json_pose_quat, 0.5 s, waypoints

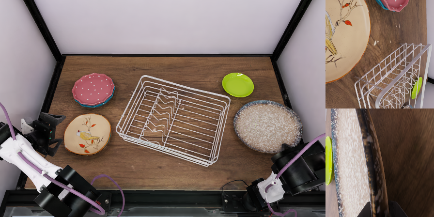R 204 -476 46, 88 -4 -47, -46 -26 -85, 9. L 201 366 208, 70 -35 -63, 57 -26 78, 87. Camera -178 7 935, 54 1 -84, 0 -100 -1
{"right": {"position": [0.204, -0.476, 0.046], "rotation": [0.299, -0.673, 0.530, -0.421], "gripper": 0.009}, "left": {"position": [0.201, 0.366, 0.208], "rotation": [0.370, 0.760, 0.485, 0.223], "gripper": 0.087}}

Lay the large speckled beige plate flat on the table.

{"right": {"position": [0.203, -0.448, 0.021], "rotation": [0.353, -0.662, 0.535, -0.387], "gripper": 0.000}, "left": {"gripper": 0.088}}
